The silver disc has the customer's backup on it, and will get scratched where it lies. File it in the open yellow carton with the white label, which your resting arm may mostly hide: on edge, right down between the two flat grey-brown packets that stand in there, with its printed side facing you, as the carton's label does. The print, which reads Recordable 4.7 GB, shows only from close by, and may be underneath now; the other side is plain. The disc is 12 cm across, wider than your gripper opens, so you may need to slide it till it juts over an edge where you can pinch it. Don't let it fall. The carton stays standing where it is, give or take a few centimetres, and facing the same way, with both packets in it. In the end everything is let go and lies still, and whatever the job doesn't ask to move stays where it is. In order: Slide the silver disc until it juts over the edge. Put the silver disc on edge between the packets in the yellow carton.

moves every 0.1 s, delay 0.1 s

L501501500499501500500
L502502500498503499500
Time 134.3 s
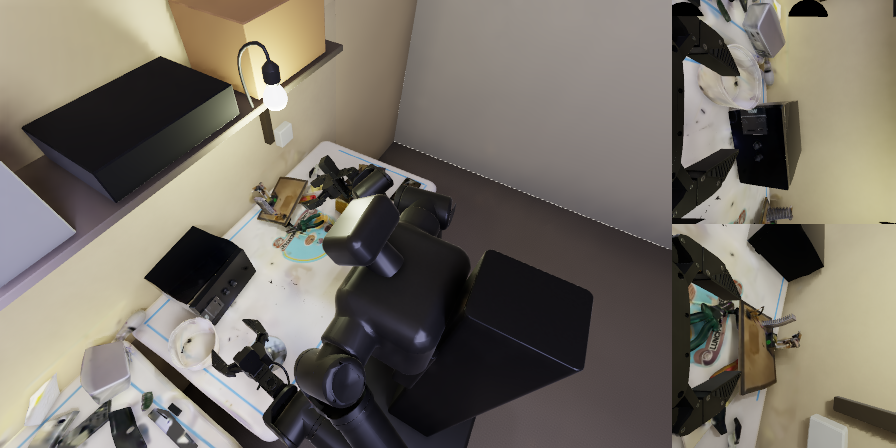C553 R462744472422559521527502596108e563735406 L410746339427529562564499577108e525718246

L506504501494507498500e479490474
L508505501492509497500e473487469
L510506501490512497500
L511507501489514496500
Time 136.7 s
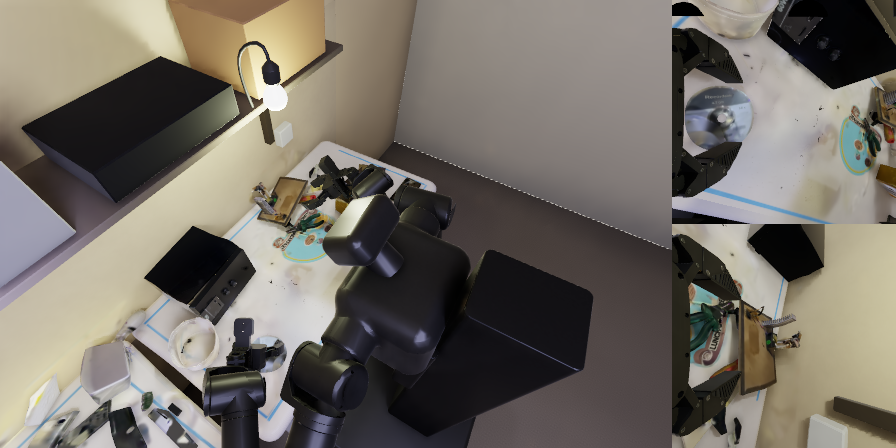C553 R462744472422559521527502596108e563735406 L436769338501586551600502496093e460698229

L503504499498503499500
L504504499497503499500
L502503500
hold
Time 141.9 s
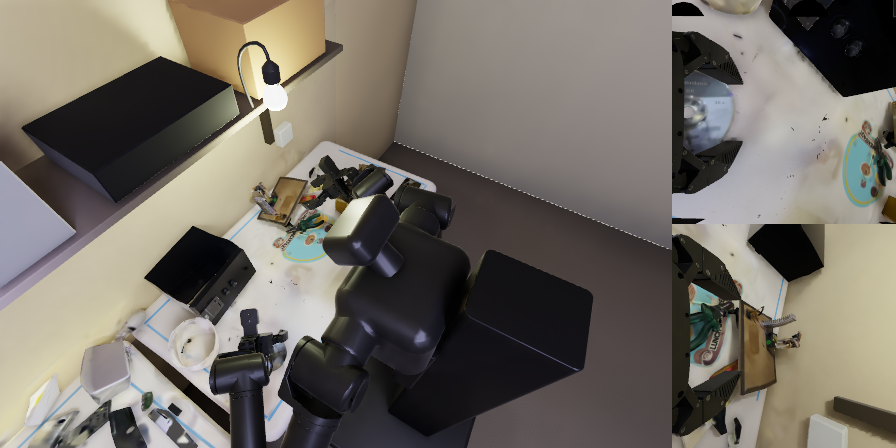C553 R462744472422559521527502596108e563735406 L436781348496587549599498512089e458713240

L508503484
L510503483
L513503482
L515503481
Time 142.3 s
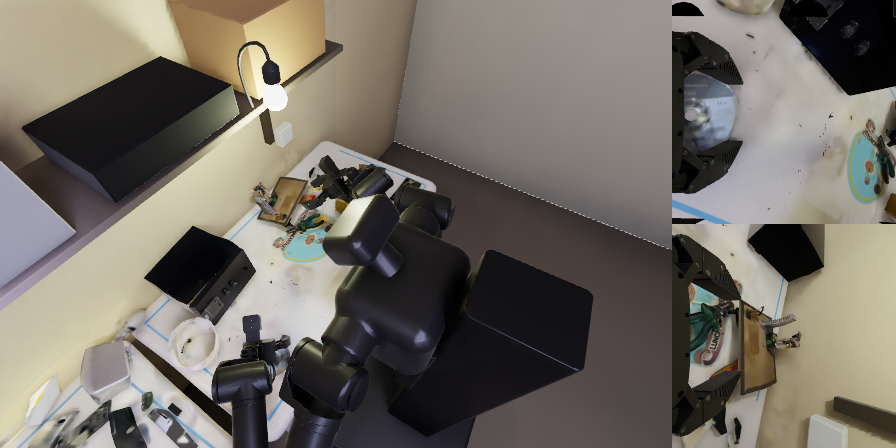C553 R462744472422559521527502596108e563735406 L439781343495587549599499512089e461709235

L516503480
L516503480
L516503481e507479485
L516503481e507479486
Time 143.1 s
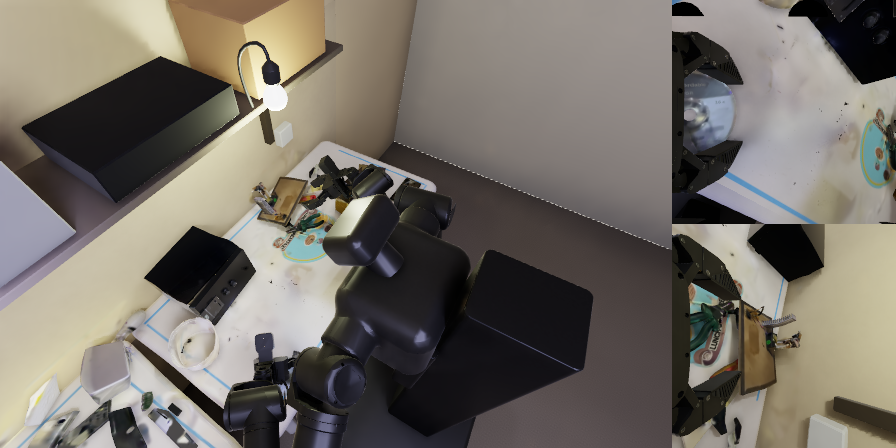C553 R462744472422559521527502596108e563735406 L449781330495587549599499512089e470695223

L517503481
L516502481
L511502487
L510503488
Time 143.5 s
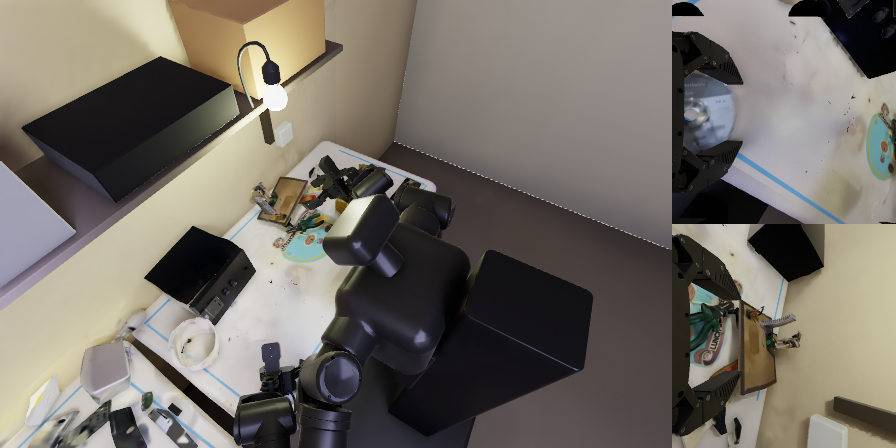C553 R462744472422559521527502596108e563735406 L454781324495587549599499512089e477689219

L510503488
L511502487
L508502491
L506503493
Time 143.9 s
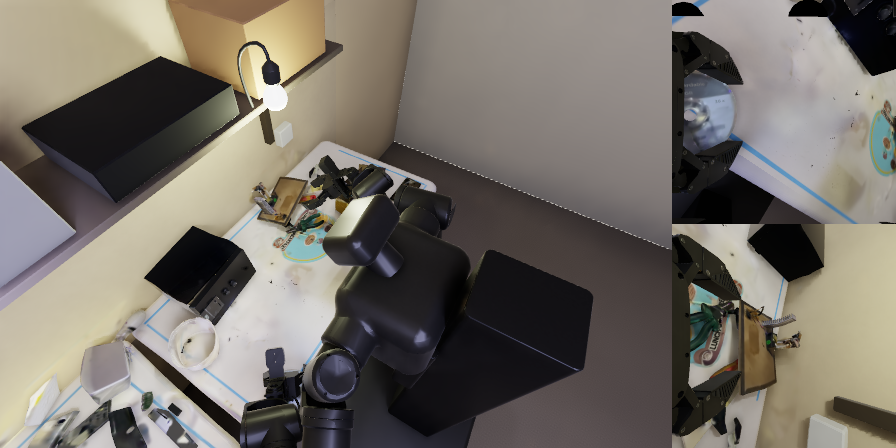C553 R462744472422559521527502596108e563735406 L457781321495587549599499512089e481686217

L506503492
L507502491
L507502491e502491498
L506503492e500491498
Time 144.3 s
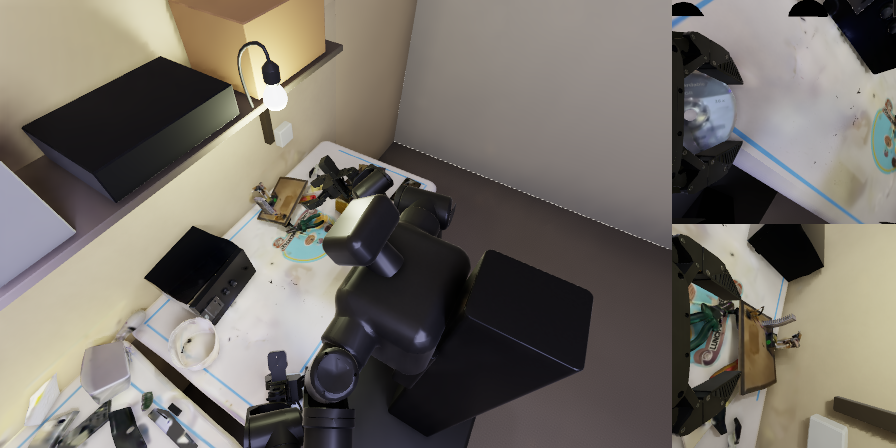C553 R462744472422559521527502596108e563735406 L459781319495587549599499512089e483684216

L505503493
L503503494
L502503495
L501503496
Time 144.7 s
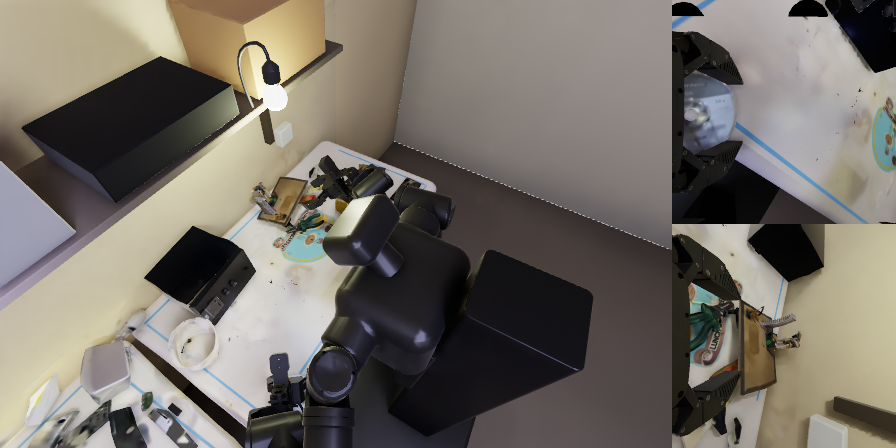C553 R462744472422559521527502596108e563735406 L460781317495587549599499512089e484681216

L501503496
L501503496
L501503496
L501503496
L501503496
L500502498
L500501499
L498495502501498498500
L497490505503496497500
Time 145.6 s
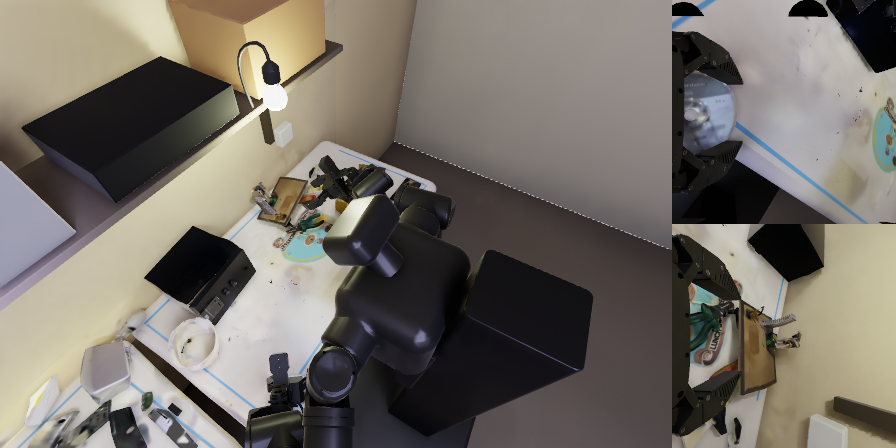C553 R462744472422559521527502596108e563735406 L461781317496587548599497512089e485681216

L496483504506492496500
L497480500509489495500
L501483491511487494491
L504488483511487493491
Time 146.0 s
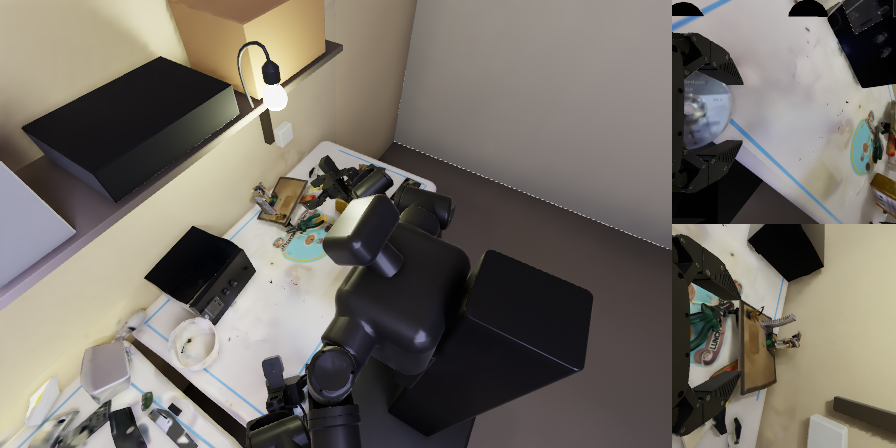C553 R462744472422559521527502596108e563735406 L461774318497582557596488524088e495679215

L507493476510486492486
L507493476510486492491
L507494475510486492488
L506493476510486493491
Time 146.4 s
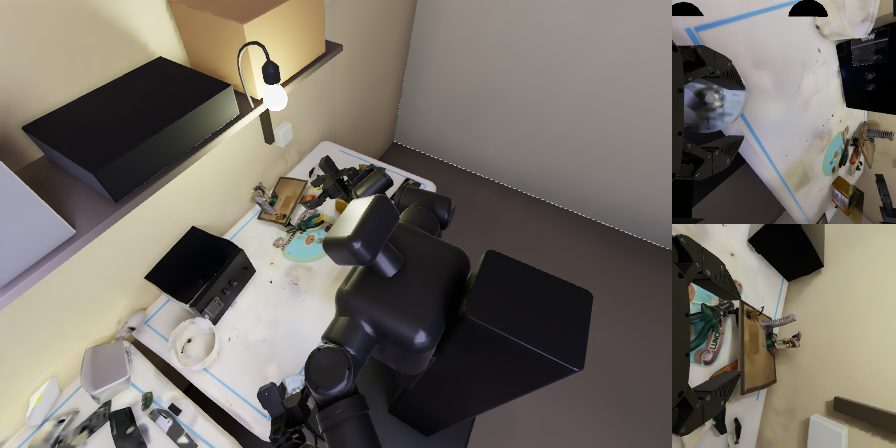C553 R462744472422559521527502596108e563735406 L464770311494572569588471538074e514672217

L508494476510485492488
L509493477510486492491
L509494476510486492488
L508493476511486492492
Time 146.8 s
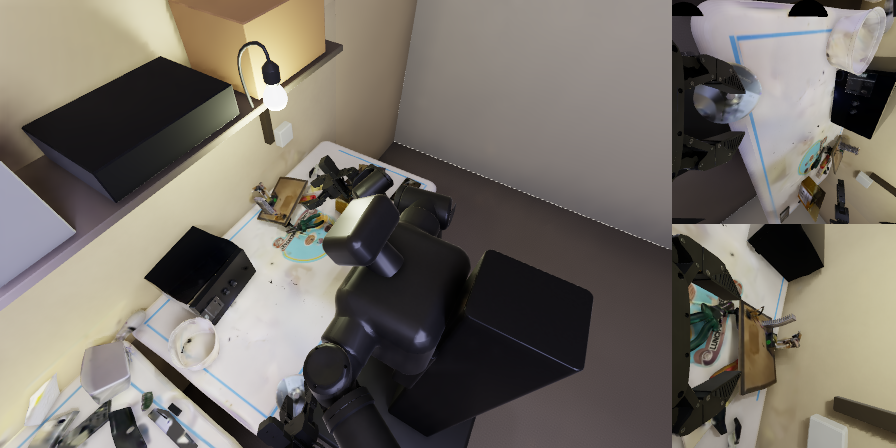C553 R462744472422559521527502596108e563735406 L467766302487562578575455549062e526667222

L509495478511486492489
L508497480511487492492
L508501484512489492489e503503502
L507505487512490492492e498508499
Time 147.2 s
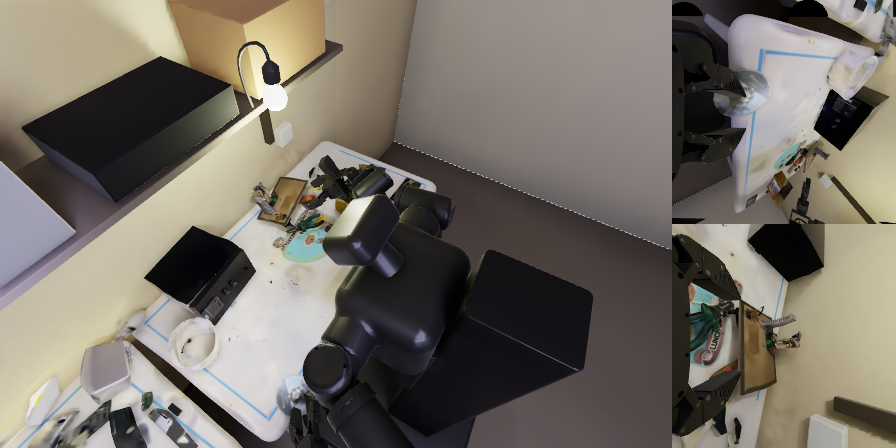C553 R462744472422559521527502596108e563735406 L470763294478550584558437552050e533666226

L508508491513491491490
L508509492514491491493
L507510493514491491491
L507511493514491491494
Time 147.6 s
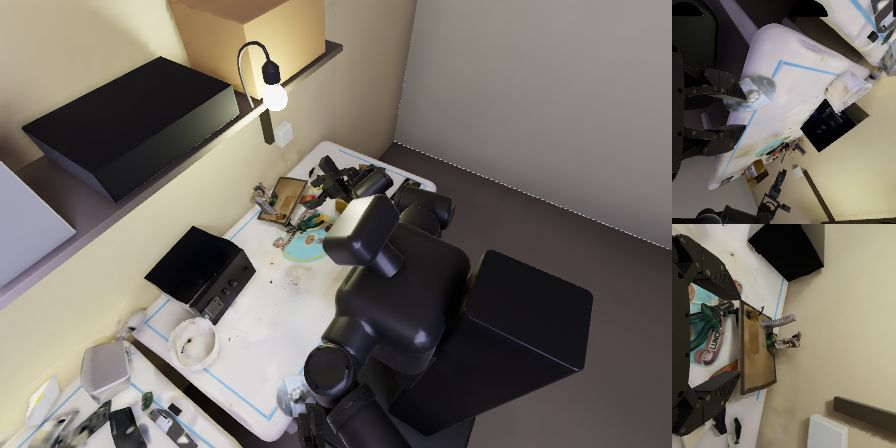C553 R462744472422559521527502596108e563735406 L473766290472536589542421545040e533671226

L507511493514491491492
L507511493514491491494
L505511495514491491493e496522502
L504512497514491491500e494523502
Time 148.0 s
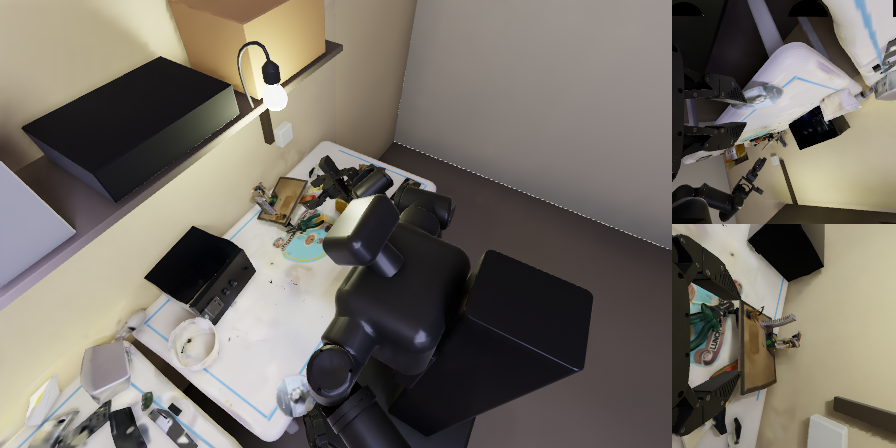C553 R462744472422559521527502596108e563735406 L475769287464521591525408531031e533680228

L502514500514491492500
L500515501514491492500
L498515503514492491500
L498514503513492491500
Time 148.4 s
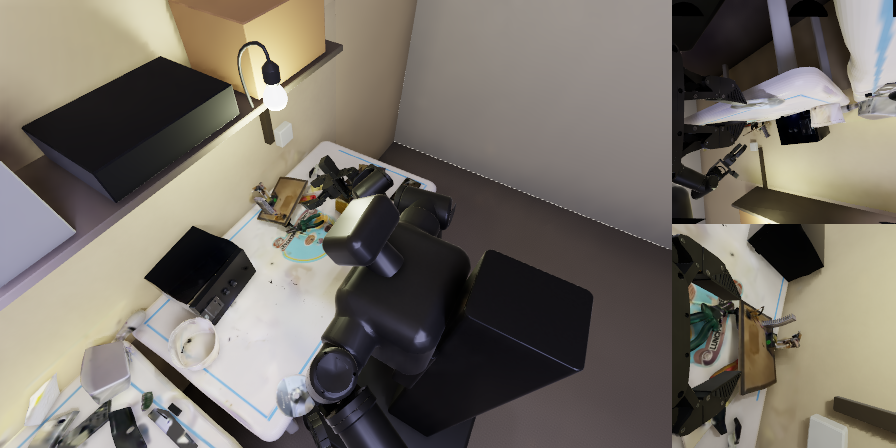C553 R462744472422559521527502596108e563735406 L476774287454508588509401513028e532690230

L496511506510494494500
L495509509508495496500
L493504511504497498500
L494502511e493503497
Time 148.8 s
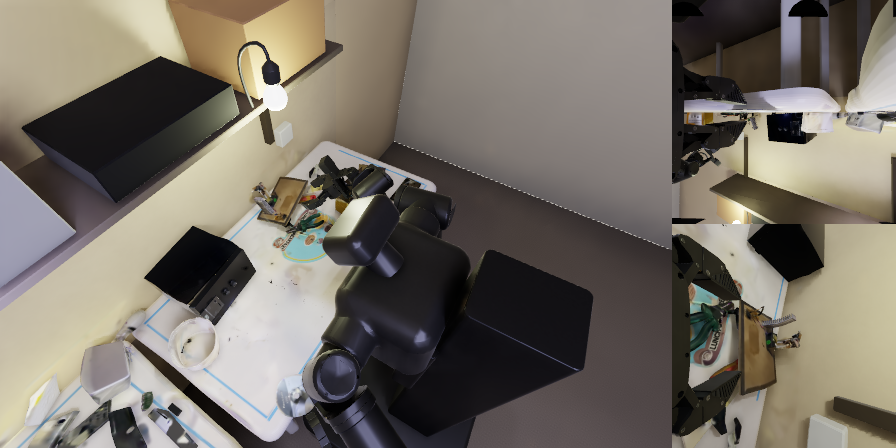C553 R462744472422559521527502596108e563735406 L474778289447500585500400500028e531697233

L494499509e492501495
L496500509
L495500508
L494499507
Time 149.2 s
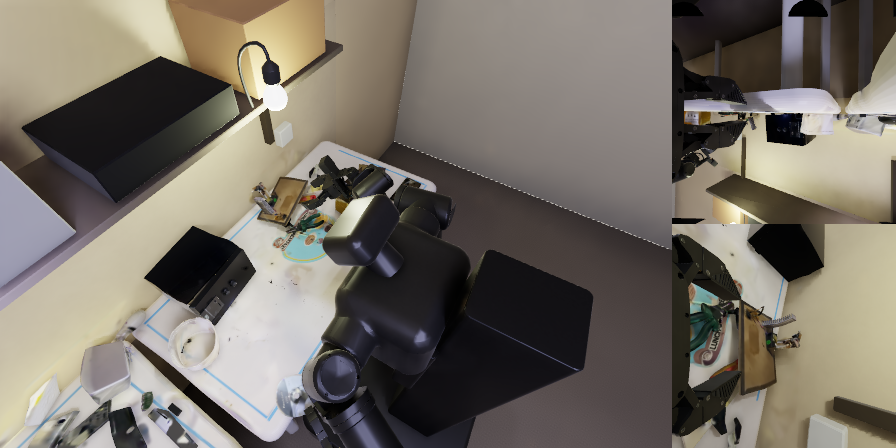C553 R462744472422559521527502596108e563735406 L473778292446501584499400500028e530698233

L495499506
L496499506
L496499506
L497499504
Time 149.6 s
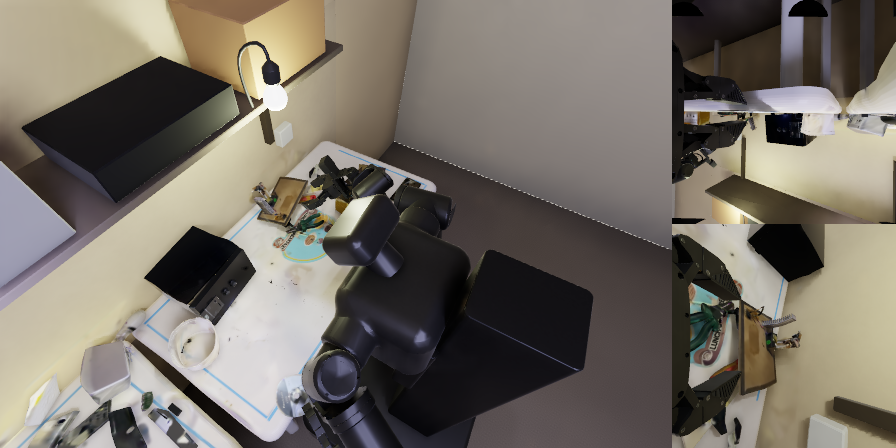C553 R462744472422559521527502596108e563735406 L471778294446500584499400500028e530698233

L498500502e496501498
Le496501498
hold
hold
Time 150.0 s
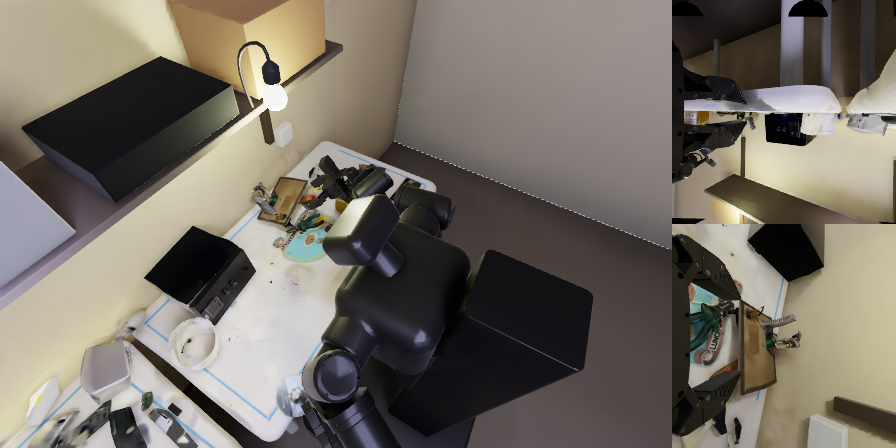C553 R462744472422559521527502596108e563735406 L471778295446500584499400500028e529698232

hold
hold
hold
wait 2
L501500500500500500472
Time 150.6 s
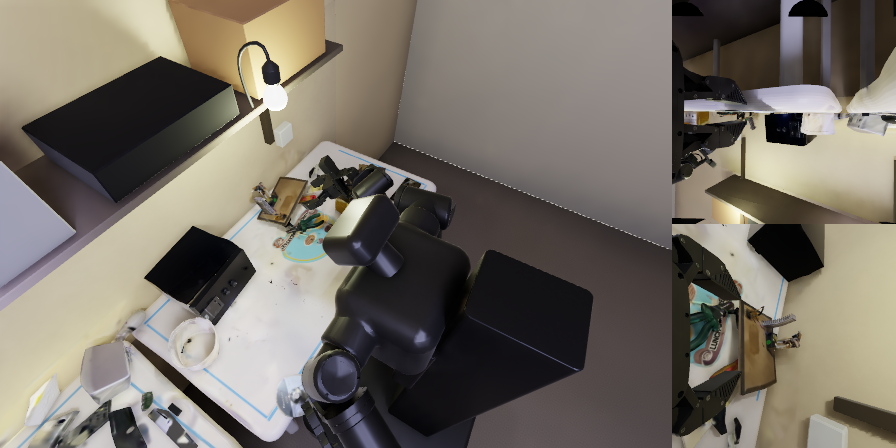C553 R462744472422559521527502596108e563735406 L470778295446500584500400500028e529698232

L501500500500500500472
L500500500500500500480
hold
hold
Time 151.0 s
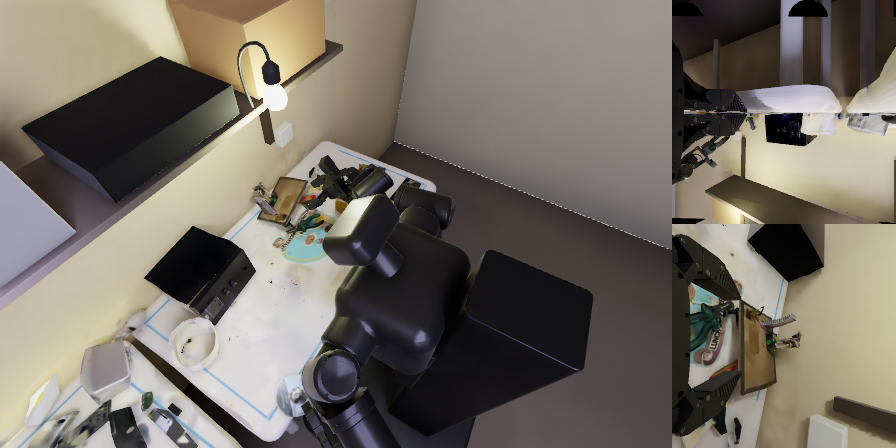C553 R462744472422559521527502596108e563735406 L470778295446500584500400500002e529698232

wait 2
R500499499500498500500 L500495500
R501498498500497499500 L500491500
R502496496501493498484 L498482502499500501499
R502493492502490498484 L496476504499501503499
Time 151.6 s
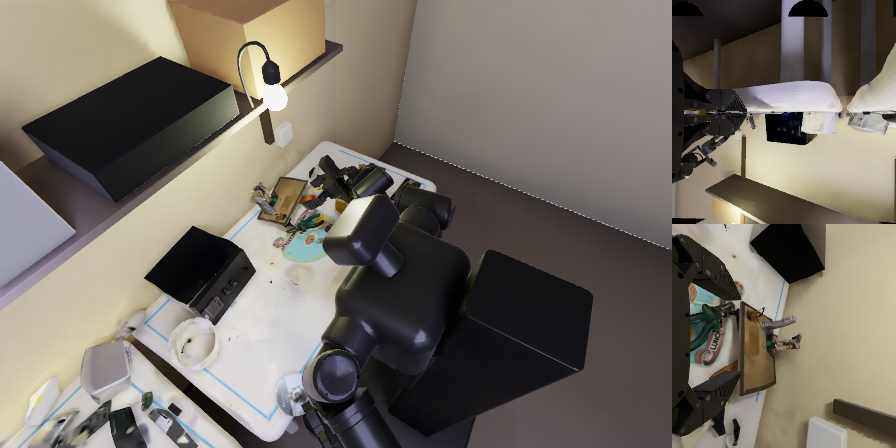C553 R462743471422560518524502597107e565734408 L471776296446500584500400500001e530696232

R504492492503488498470 L492473513496501506499
R504491490502486497477 L489475522493501508499
R504494495501491498486 L492481516496500506499
R503495496502492498479 L490487518496501507499
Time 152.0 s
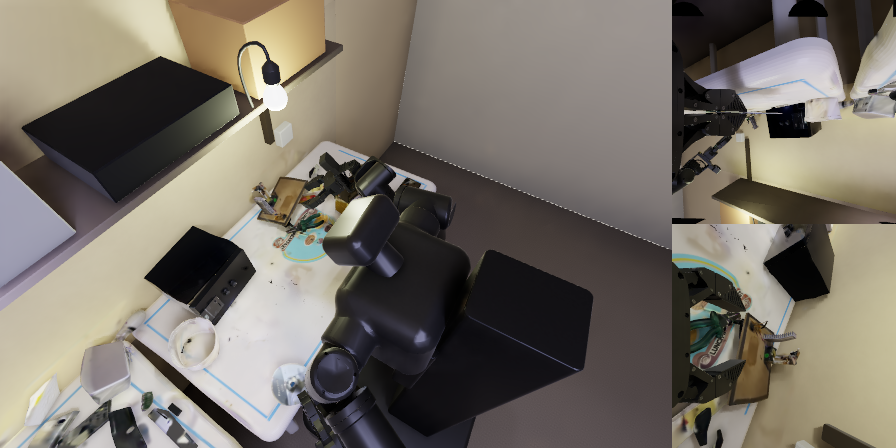C553 R463740468422562506507499600078e570731416 L468767301448502585508401507001e532690230

R503494492501490498483 L487489525492501510499e500501500
R503494493502490498487 L485486526493501510499e499502500
R503494494502490498481 L487486528494502509499
R503494492501489497484 L485487530492502511499
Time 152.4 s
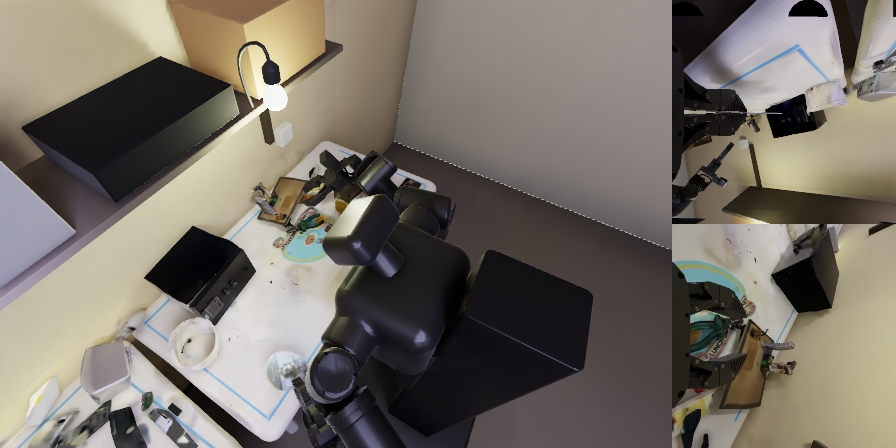C553 R464737464423563497494497600059e573727421 L463763310449505586520403517001e533690231

R503494494502490498488 L485486528494501510499
R503493494502490498488 L485486528494501510499
R504494493501489497492 L484487530492501511499e494509500
R503493495502490498494 L485486528494501510499e492509498
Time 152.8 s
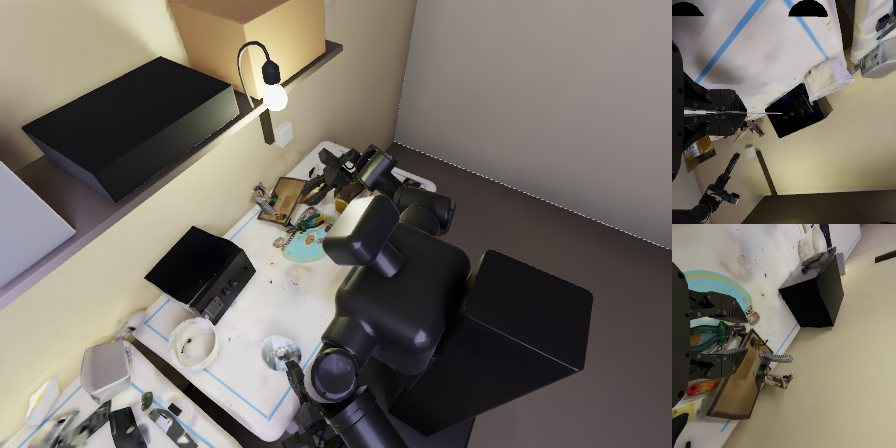C553 R465735461426566486479496598042e576723427 L458759322450508586534410528001e533693232

R502492494502490498500 L487486529494502510499
R503492492501489498500 L485486531492502511499
R502493493502490498500 L485485528494501510499
R502494493502490498500 L489486529495502510499
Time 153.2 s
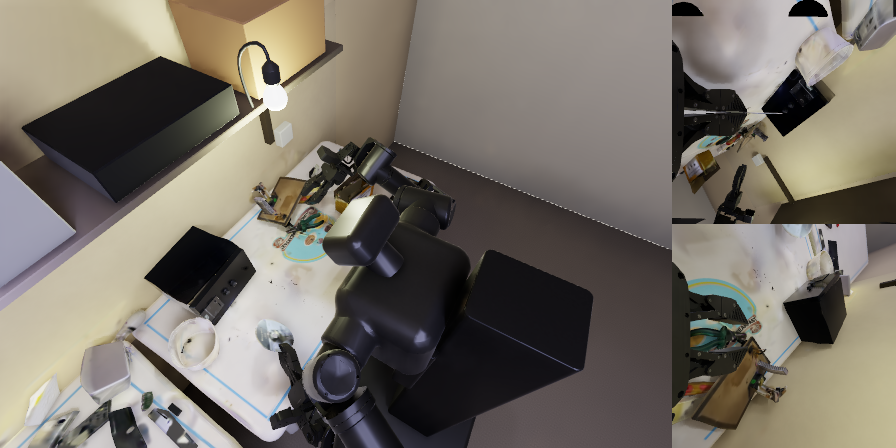C553 R466732458431569477464495593038e577719433 L452755333451510587548420536001e531698233

R502493491502488498500 L491487532494504511499e487516501
R502494493501490498500 L493488528495504509499e486514499
R503493493501490497500 L498488529497506509499
R503492491502488497500 L503489534497509510499
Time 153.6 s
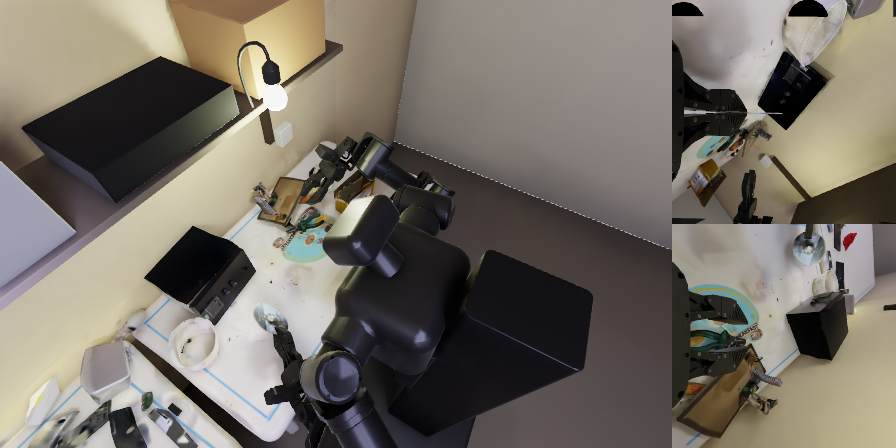C553 R467729455437571469451494587038e577714438 L449751345454511588560431540001e526703234

R502493493502491498500 L502490529498508509499
R502494493501491498500 L504490529499508509499
R503493491501488498500e502480516 L508491533499510509499
R502494493502490498500e503479516 L507492529499509508499
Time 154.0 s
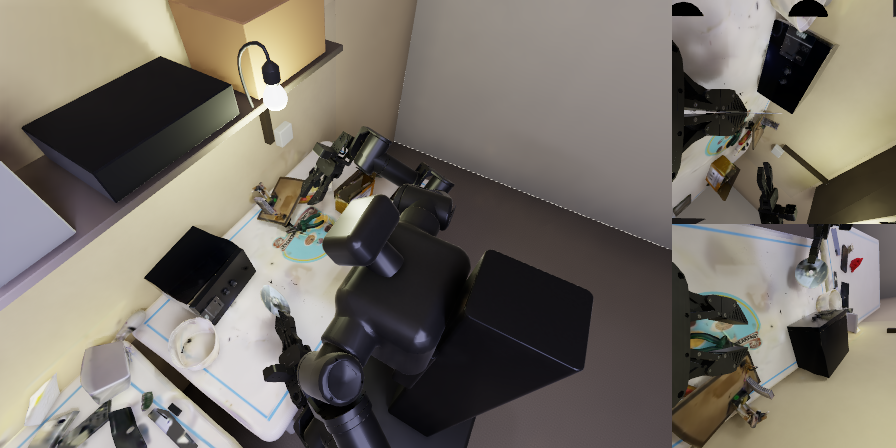C553 R468726451444573461438494579038e576709443 L451748357464509593573441534001e521710235

R503494495502490497500 L507491529499509509499
R503493491501488497500 L508491533498510510499
R502493494502490498500 L506491529499509508499
R503494493502490498500e501478513 L506489529499509508499
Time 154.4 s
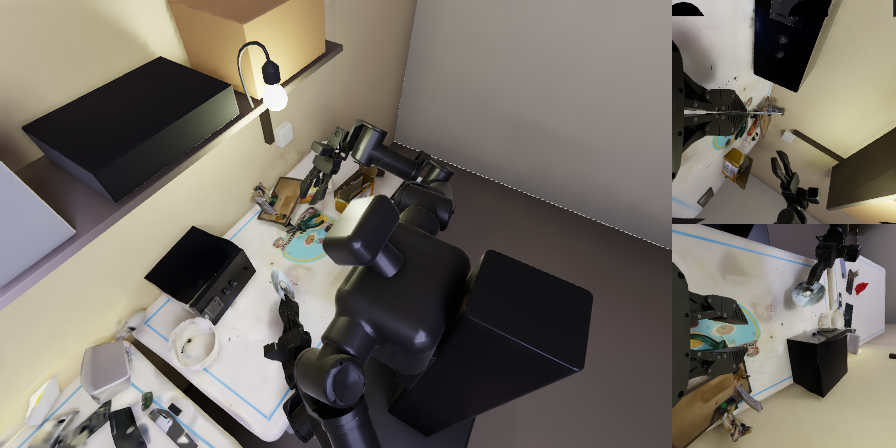C553 R469724448453576455427495568038e576702449 L455746369476508597584452525001e513717238

R504493491501489498500e501473515 L509490533498511510499
R503494495502491498500 L507489529499509509499
R503494494502490498500 L507490529499509509499
R504493491502488497500 L509491533499511510499
